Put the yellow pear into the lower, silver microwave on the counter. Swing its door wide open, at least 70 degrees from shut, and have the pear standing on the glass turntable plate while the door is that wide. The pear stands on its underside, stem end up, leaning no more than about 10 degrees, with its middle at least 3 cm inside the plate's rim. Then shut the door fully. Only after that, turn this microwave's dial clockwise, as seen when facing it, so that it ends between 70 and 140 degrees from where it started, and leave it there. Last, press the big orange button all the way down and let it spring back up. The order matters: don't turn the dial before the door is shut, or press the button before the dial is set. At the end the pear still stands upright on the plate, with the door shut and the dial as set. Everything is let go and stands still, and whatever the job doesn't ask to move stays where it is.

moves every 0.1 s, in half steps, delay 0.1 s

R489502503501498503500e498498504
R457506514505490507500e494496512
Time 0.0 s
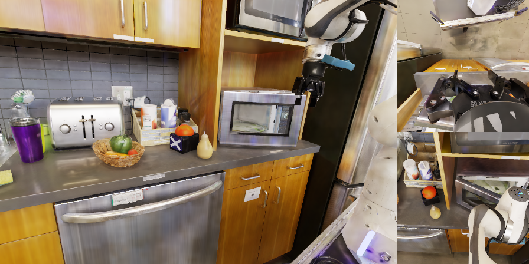C516 R605528440492599492410490457087e633440330

R409514527510478516500e485492524
R354524539517464524500e475486539
R309536547522454532500e465482554
R279546548526450536500e454480566
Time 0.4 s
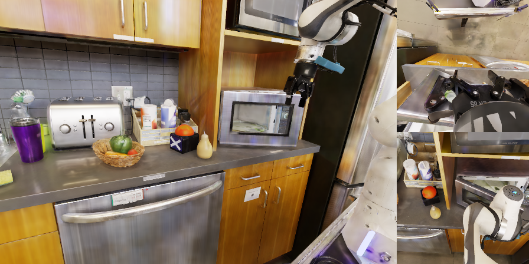C516 R592529443485599496417485447087e631439332

R267552541530448538500e445480575
R269558533533450535500e437484578
R280564524535454532500e434488576
R304570513537460528500e432492575
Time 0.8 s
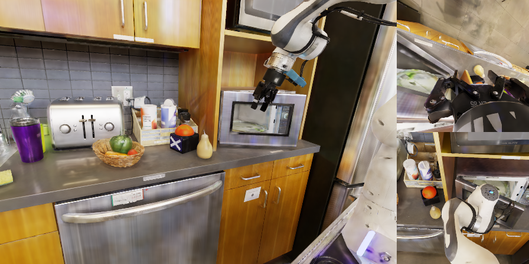C516 R557536448465594505437480425087e624437342

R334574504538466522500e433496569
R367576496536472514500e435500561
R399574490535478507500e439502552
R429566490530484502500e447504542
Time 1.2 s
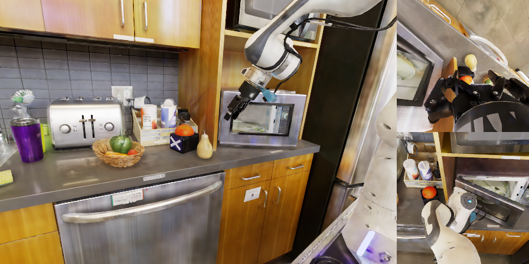C516 R531547448453587513453488412087e614436351

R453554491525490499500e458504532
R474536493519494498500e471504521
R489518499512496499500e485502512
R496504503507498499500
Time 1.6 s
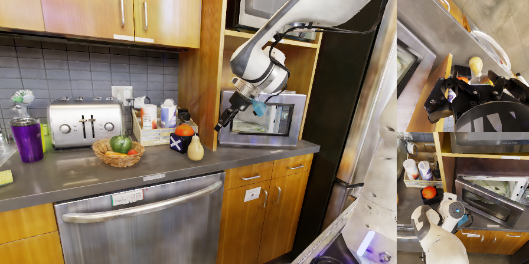C516 R523555446452585520458497409087e608437356

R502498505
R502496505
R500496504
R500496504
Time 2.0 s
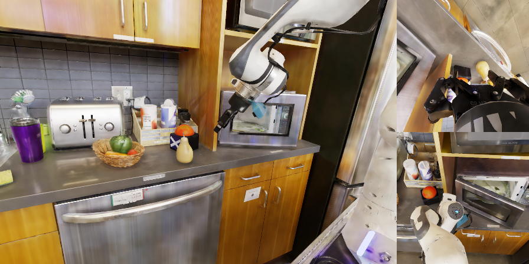C516 R523556446452585520459498409087e607437357

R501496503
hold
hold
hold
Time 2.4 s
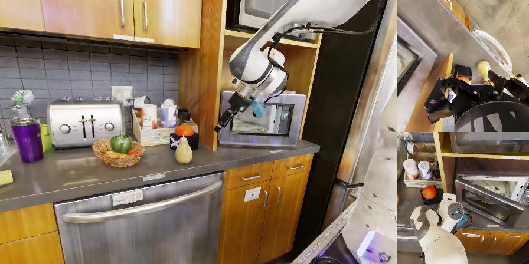C516 R523555446452585521459500409087e607437357

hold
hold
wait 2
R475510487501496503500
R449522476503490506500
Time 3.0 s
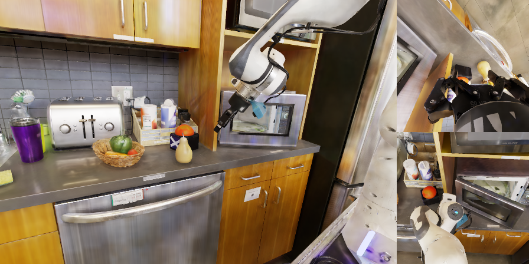C516 R522555446452585522459500409087e607437357

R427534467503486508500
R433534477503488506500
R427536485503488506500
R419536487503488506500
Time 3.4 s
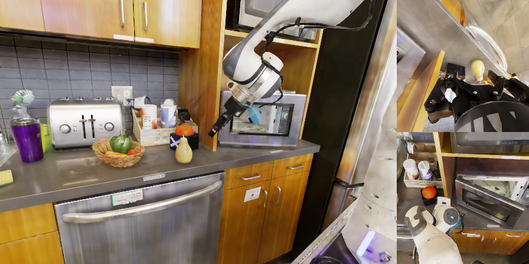C516 R515559439447583520464500407087e604437358

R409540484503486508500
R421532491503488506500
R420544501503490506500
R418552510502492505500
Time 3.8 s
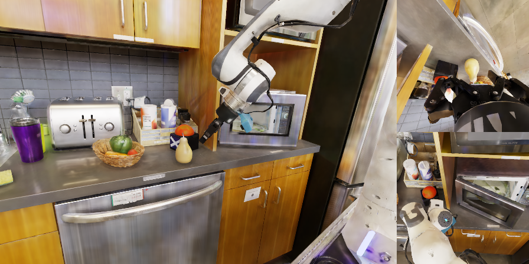C516 R506563435443581517470499405087e598439363

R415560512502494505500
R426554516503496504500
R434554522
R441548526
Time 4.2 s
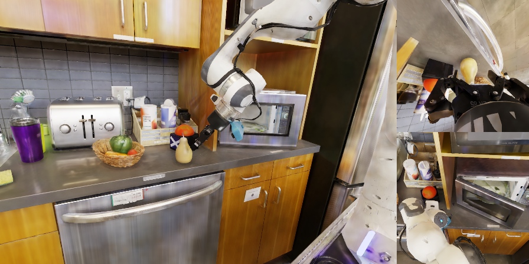C516 R498570433441579516474499404087e590443369

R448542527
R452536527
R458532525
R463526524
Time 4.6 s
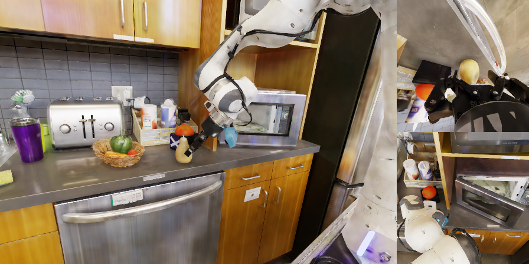C516 R493576434441579515474500403087e584447374

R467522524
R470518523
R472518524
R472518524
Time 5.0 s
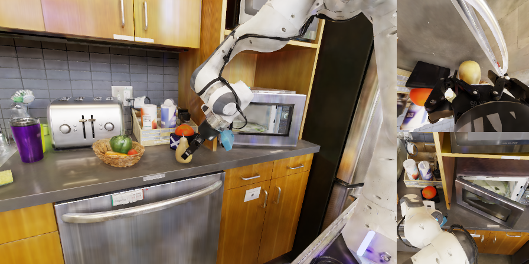C516 R490579435441579515474500403087e581449376

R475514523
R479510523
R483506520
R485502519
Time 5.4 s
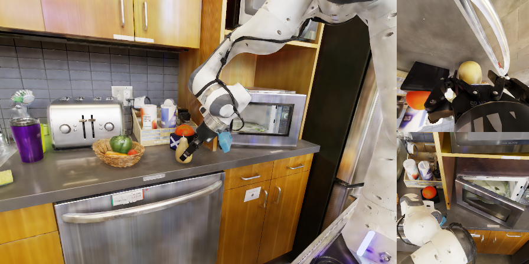C516 R488581435441579515474499403087e579450378

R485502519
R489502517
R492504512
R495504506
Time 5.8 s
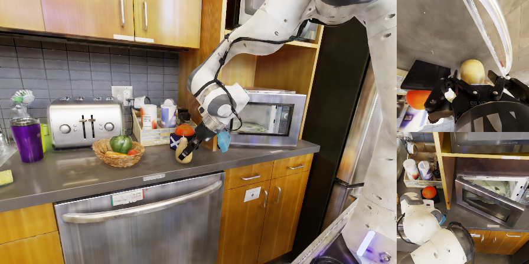C516 R487581437440579516474500404087e578451378

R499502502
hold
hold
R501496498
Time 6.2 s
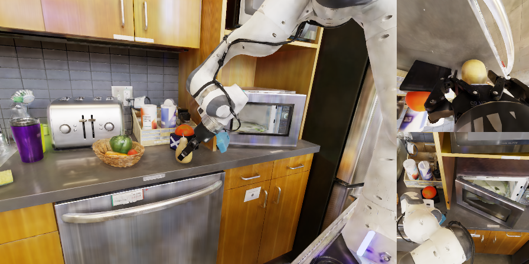C516 R486582438441579516474500404087e577452379

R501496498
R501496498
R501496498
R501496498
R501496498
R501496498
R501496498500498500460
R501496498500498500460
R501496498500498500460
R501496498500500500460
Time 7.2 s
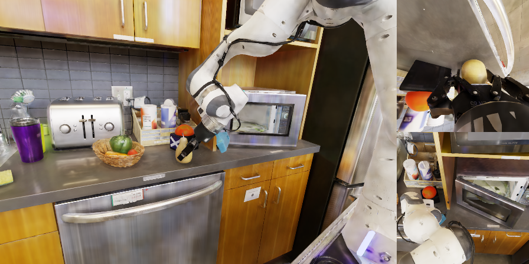C516 R486582438441579516474500404070e577452379

R504496497498500499460
R504498497498500499460
R511454492498508499460
R517410489499518502460
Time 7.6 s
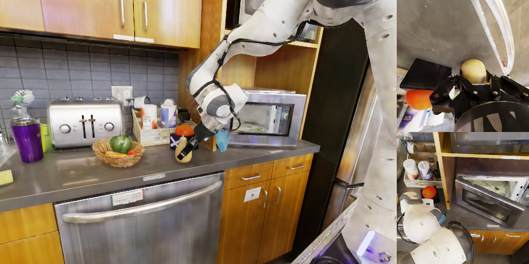C516 R486581438441579517474501403062e578451378

R528368485499524502490
R536346483500526504490
R537380481498520504490
R558388487498520504490
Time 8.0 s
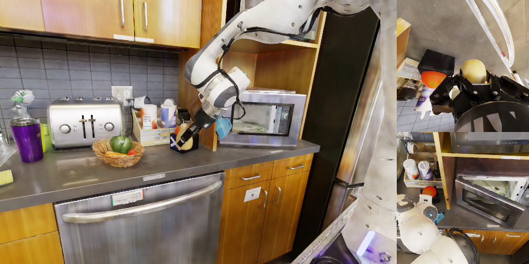C516 R487565439442578523464501407062e585446371

R579396496497522501490
R604400513497522501490
R623400523496522500490
R640408530496520500490
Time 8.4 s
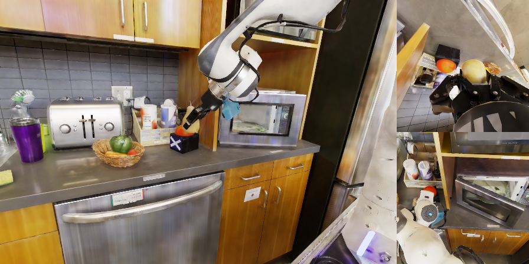C516 R494548441444577530455502411062e598439361

R647416534493518501490
R649424534493516501490
R644426534493516501490
R640426534494514499490
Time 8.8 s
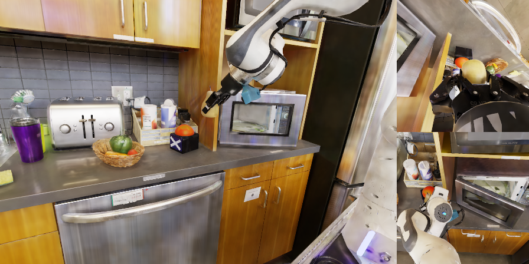C516 R514534449446576536446502416062e612436349

R635426534494514499490
R635426534494514499490
R633426535494514499490
R632426537494514499490
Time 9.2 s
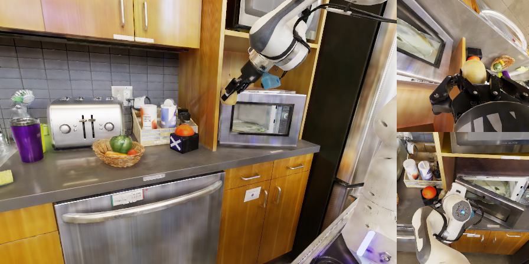C516 R533522456449576540439502420062e621437337

R631426539496514500490
R628424539496514500490
R625420545495512502490
R587442532495508502490
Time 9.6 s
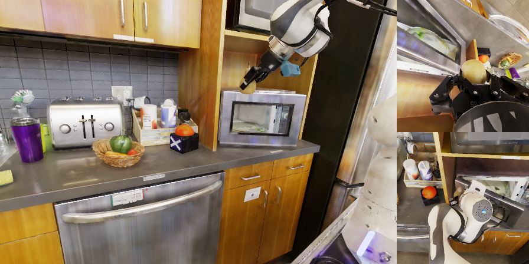C516 R552511463452576545433502426062e625439328

R549466519494504499490
R517488507
R502500501495498497490
R501502503494498499490
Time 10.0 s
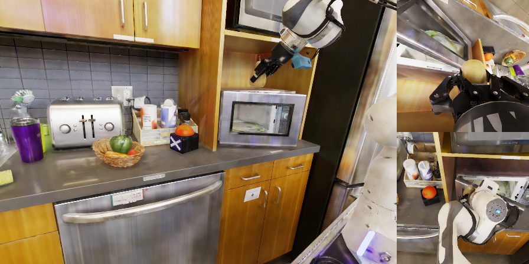C516 R561505466453575546431501428062e626440325

R501500503494498499490
R502500505
R501498507
R501500507
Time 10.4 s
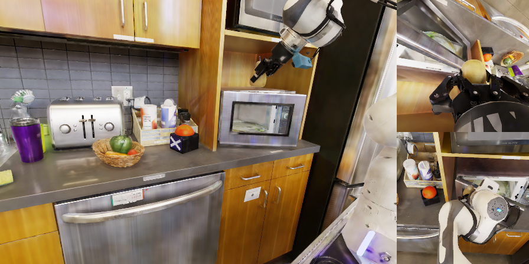C516 R561505465453576544431500428062e625440325

R499502506
R498504504
R497502501
R498502499
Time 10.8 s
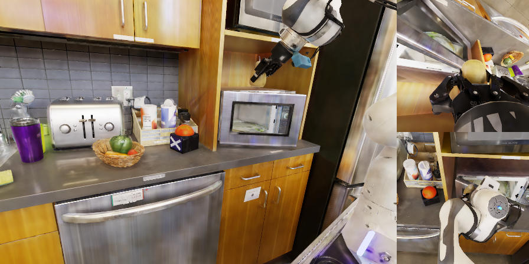C516 R561505466453577544431499428062e625440326

R500500500
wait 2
R527498518501506498490
R550500535499514497490
R571500550497518496490
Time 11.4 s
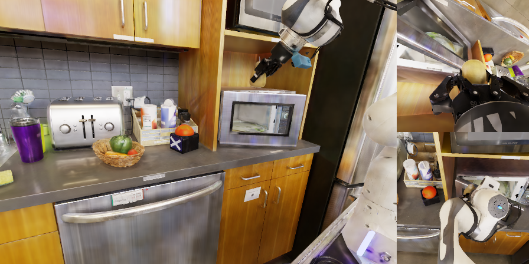C516 R562505467454577544430500428062e624440326

R557502543496516498490
R557502547496516500490
R560504549494518499490
R570502557494522499490
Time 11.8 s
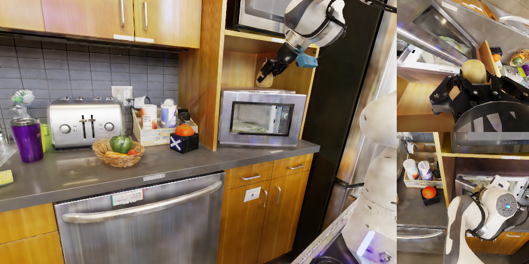C516 R572505473459578548425501434062e622439328

R556502545494516499490
R557502546493516501490
R560502549493518501490
R571502555493522501490
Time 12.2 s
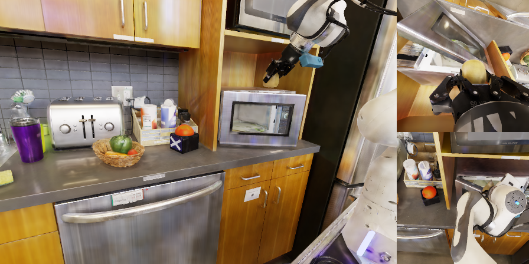C516 R581506480464579550419501441062e620438333

R554502544494516499490
R555504546494516499490
R558504548494518499490
R570502557494522499490
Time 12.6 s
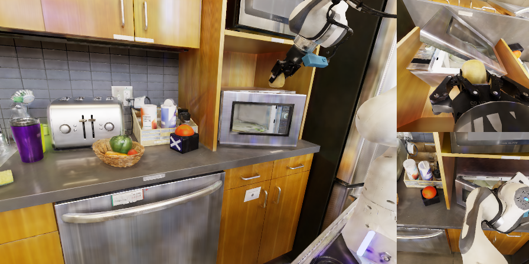C516 R591506487470581551414500449062e618437338

R554502544493516501490
R557504547493516501490
R559504551493518501490
R570502557494522499490
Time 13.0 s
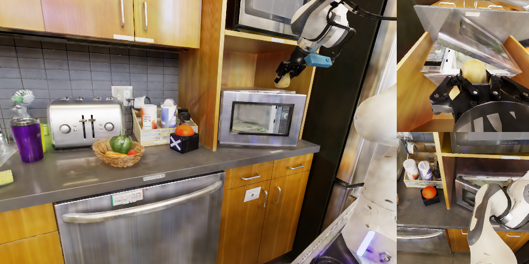C516 R600506493475582552410500456062e617436343

R555502546496516500490
R556508549496516500490
R557512550494518499490
R567516557494520499490
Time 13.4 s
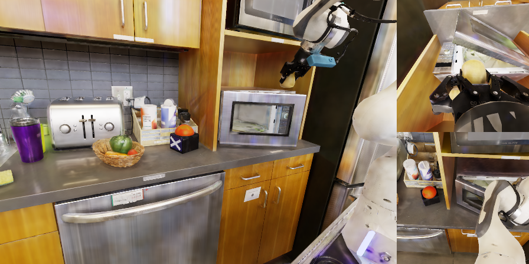C516 R610506500480583552407500464062e617436350

R550512546494516499490
R540534544496512500490
R532556542496510500490
R532572542497510501490
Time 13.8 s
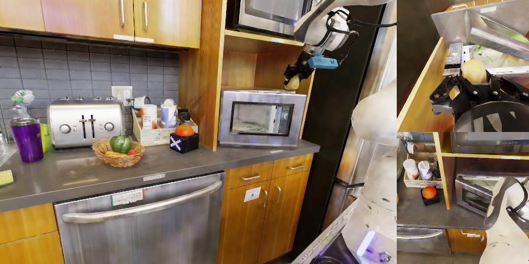C516 R618510506485584551404501471062e617437357

R525586538500506500490
R515594532
R503596524
R483574489504492502490
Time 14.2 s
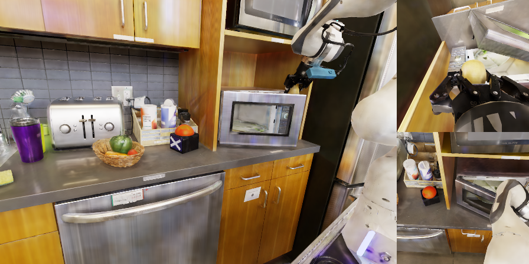C516 R622522510487586549403500474062e617438365

R465550455504484502490
R450524427504480500490
R441504411506478501490
R436494397506478501490
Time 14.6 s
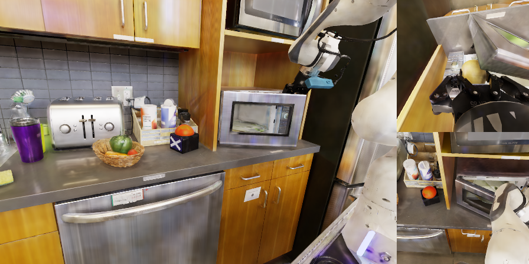C516 R619531507484587547405500468062e617438366

R436490388508478502490
R451494407506484501490
R447496407505484503490
R442498407505484503490
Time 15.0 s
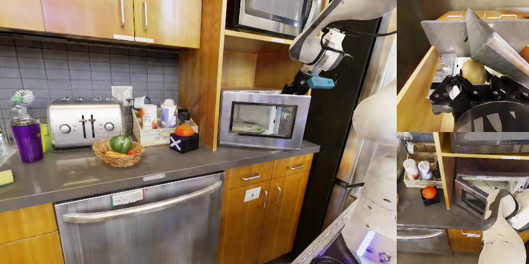C516 R612531496480587546409500460062e617436357

R433500402504484502490
R444500417504486502490
R440498415504488502490
R437498413504488505490
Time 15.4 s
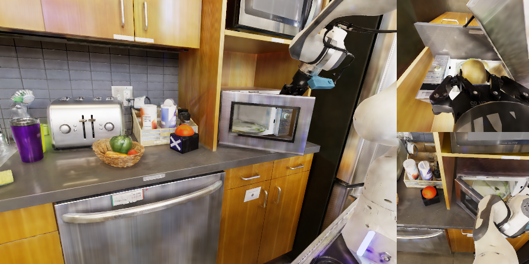C516 R605531487477587545411501454062e617436348

R428498409504486505490
R441498422504490505490
R437498422504490505490
R433498420504492505490
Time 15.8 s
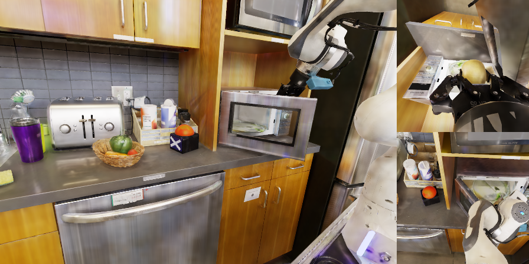C516 R597531478475586544414501449062e617437340

R425498418504494505490
R436498428503496506490
R442496434503498506490
R452496441503498506490
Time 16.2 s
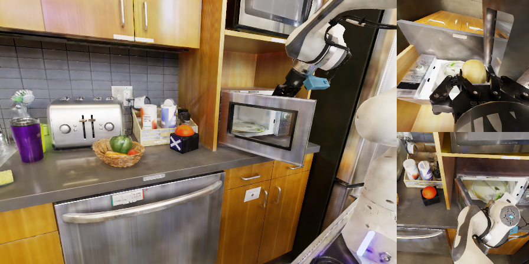C516 R588531470473586543417502445062e617438333

R455498447503500506490
R460498452503500506490
R464498457503500506490
R468498461503500506490
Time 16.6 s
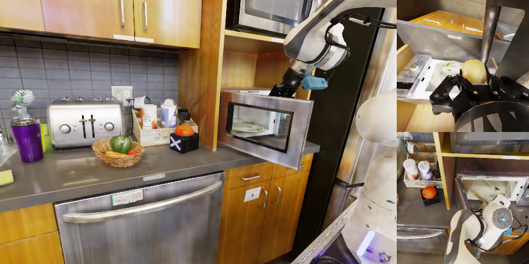C516 R583530465472586543417502444062e617439328

R473498466503500506490
R474498468502502505490
R474498468502502505490
R474498468502502505490
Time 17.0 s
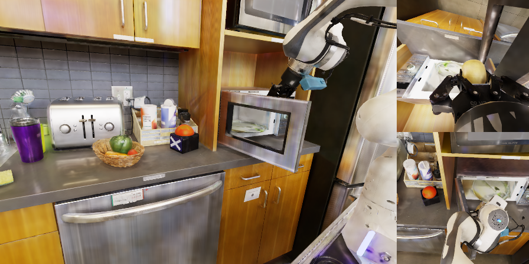C516 R580530463472586543418502443062e617440326

R479498471503502506490
R483498476503502506490
R487498477503502506490
R490498481502502505490
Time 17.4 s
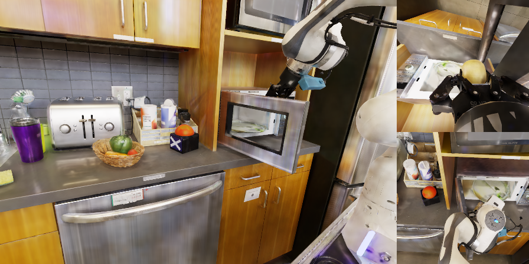C516 R579530462472586543418502443062e617440325

R490498481502502505490
R489498483502502505490
R490498484
R493498487
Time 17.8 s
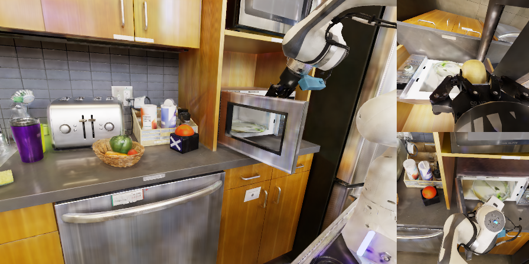C516 R578530460471586543418500443062e618440324

R498498495
hold
R503500504
R502500505
